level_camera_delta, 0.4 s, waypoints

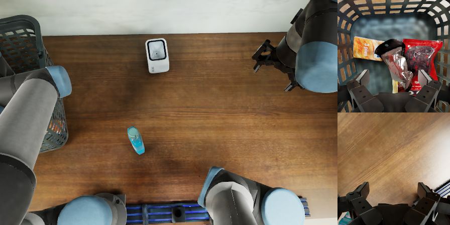R 291 554 325, 0 100 1, 79 0 -61, 85. L -461 758 308, -11 99 -10, -97 -13 -20, 85. Camera 894, 2 93 37, 100 -2 0

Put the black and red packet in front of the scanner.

R500500500 L499517494497507499501
